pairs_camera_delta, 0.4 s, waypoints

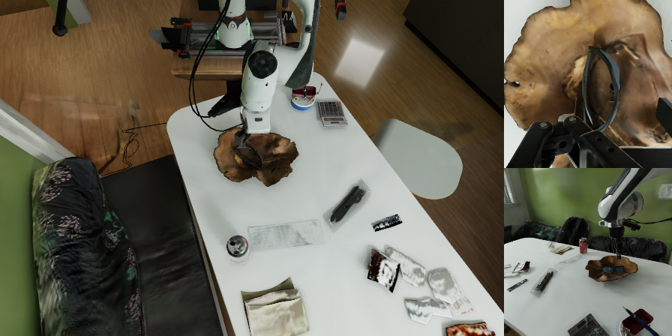R -12 -107 898, -11 39 91, 61 -70 38, 73. Camera 878, 0 -45 -89

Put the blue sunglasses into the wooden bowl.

position x=-1 y=-39 z=-13 rotation rx=+1.5 ry=+0.4 rz=+0.8 grip=+15
